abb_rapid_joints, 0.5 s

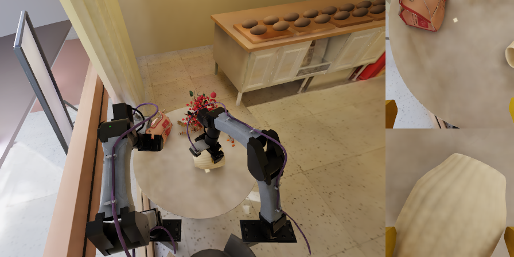R joints 32 118 100 -74 -13 -94, 309 9 101, -14 17 -98, 80 59 -1, 92. L joints 13 71 80 -74 12 15, 267 257 251, 44 -11 -89, -9 -99 7, 93. Camera -121 50 820, 63 3 -77, 1 -100 -3
T_ROB_R: MoveAbsJ [32.3,117.6,100.1,-73.7,-12.8,-94.2], vmax, fine, tool0;
T_ROB_R: g_MoveTo 92.2;
T_ROB_L: MoveAbsJ [12.9,71.0,79.6,-74.0,11.8,14.9], vmax, fine, tool0;
T_ROB_L: g_MoveTo 93.0;

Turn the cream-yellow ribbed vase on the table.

T_ROB_R: MoveAbsJ [32.3,116.8,103.7,-77.0,-12.7,-93.9], vmax, fine, tool0;
T_ROB_R: g_MoveTo 92.6;
T_ROB_L: MoveAbsJ [15.1,65.3,61.1,-54.7,29.7,25.7], vmax, fine, tool0;
T_ROB_L: g_MoveTo 87.5;
